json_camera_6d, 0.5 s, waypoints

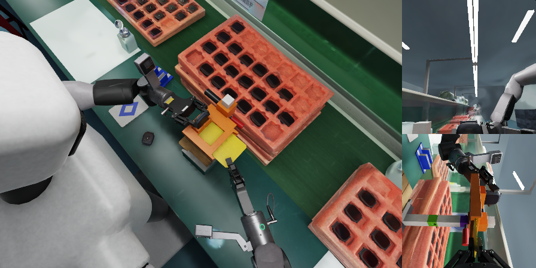R 74 73 605, -31 -89 32, -1 -34 -94, 3. L -7 -44 601, 64 41 -65, -69 68 -25, 41. Camera 851, 0 -34 -94
{"right": {"position": [0.074, 0.073, 0.605], "rotation": [-0.951, 0.294, -0.094, -0.012, -0.338, -0.941], "gripper": 0.003}, "left": {"position": [-0.007, -0.044, 0.601], "rotation": [-0.341, -0.612, -0.713, -0.689, 0.679, -0.253], "gripper": 0.041}}

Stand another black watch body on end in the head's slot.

{"right": {"position": [0.074, 0.073, 0.604], "rotation": [-0.951, 0.294, -0.095, -0.011, -0.340, -0.940], "gripper": 0.000}, "left": {"position": [-0.007, -0.043, 0.605], "rotation": [-0.339, -0.613, -0.714, -0.689, 0.678, -0.255], "gripper": 0.000}}
